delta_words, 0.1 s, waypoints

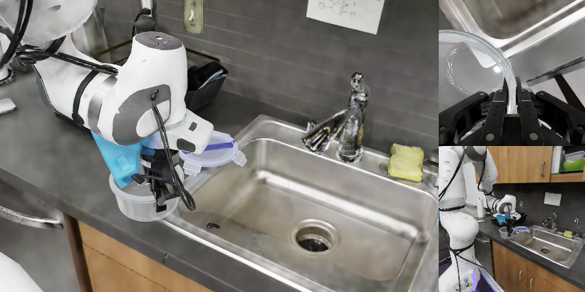R -114 617 710, -8 99 9, 45 12 -89, 11. Camera 818, 0 56 83, 100 0 0

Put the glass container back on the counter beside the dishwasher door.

R left 36 up 10 away 9 ccw 3 tipright 2 close 11
